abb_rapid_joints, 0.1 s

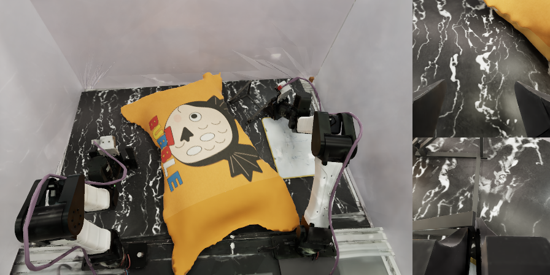R joints -9 132 77 31 -39 -15, 575 -293 29, 80 51 -33, 54 -84 -1, 5. L joints 5 90 13 60 4 -3, 353 322 52, 96 2 -30, 4 -100 7, 89. Camera -102 18 841, 55 -3 -84, -5 -100 0
T_ROB_R: MoveAbsJ [-9.0,132.4,77.3,30.5,-38.6,-14.8], vmax, fine, tool0;
T_ROB_R: g_MoveTo 4.7;
T_ROB_L: MoveAbsJ [5.0,90.5,12.5,60.3,3.9,-2.8], vmax, fine, tool0;
T_ROB_L: g_MoveTo 89.4;

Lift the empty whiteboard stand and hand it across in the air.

T_ROB_R: MoveAbsJ [-9.2,128.5,77.0,28.1,-37.7,-13.6], vmax, fine, tool0;
T_ROB_R: g_MoveTo 0.0;
